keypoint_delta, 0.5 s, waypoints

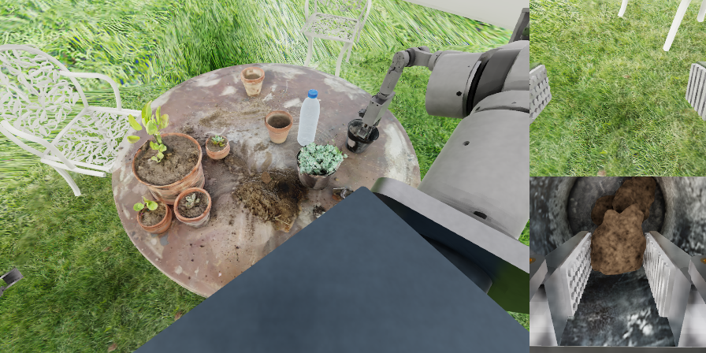R 401 721 694, 1 100 0, 70 -1 72, 33. L -719 735 162, -45 68 58, 80 1 60, 81. Base. Head -36 54. Camera 777, 1 82 57, 100 -1 0

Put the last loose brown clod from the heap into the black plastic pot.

R500502500493500491508500508 L500500500500500500500500499 B500500500 E500499
